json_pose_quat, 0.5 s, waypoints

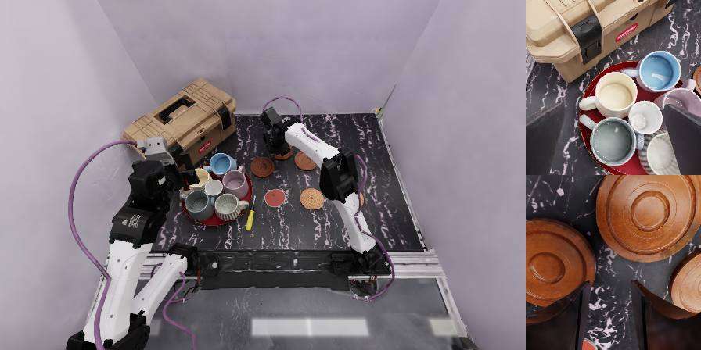R 447 -19 65, 40 9 -91, 31 -95 4, 39. L 235 304 287, 92 15 -36, 18 -98 5, 92. Camera -126 23 852, 51 2 -86, 0 -100 -3
{"right": {"position": [0.447, -0.019, 0.065], "rotation": [0.014, -0.965, -0.158, -0.208], "gripper": 0.039}, "left": {"position": [0.235, 0.304, 0.287], "rotation": [0.028, -0.820, -0.089, -0.564], "gripper": 0.092}}

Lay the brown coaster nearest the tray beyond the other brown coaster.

{"right": {"position": [0.446, 0.000, 0.065], "rotation": [0.042, -0.959, -0.208, -0.189]}, "left": {"rotation": [0.028, -0.820, -0.089, -0.565]}}
